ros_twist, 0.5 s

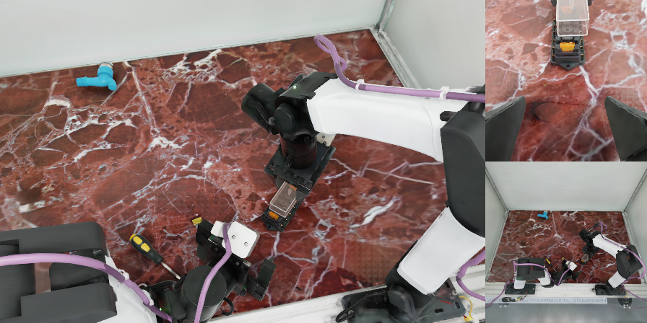R 236 -166 79, 17 -19 -97, 71 71 -1, 36. L 151 -67 41, 69 -69 -23, -71 -70 -1, 89. Camera -118 -3 724, 55 -11 -83, -19 -98 0

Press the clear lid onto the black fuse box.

right_twist: {linear: {x: 0.002, y: 0.003, z: -0.006}, angular: {x: 0.00, y: -0.01, z: 0.00}}
right_gripper: {position: 0.000}
left_twist: {linear: {x: 0.000, y: 0.000, z: 0.000}, angular: {x: 0.00, y: 0.00, z: 0.00}}
left_gripper: {position: 0.089}
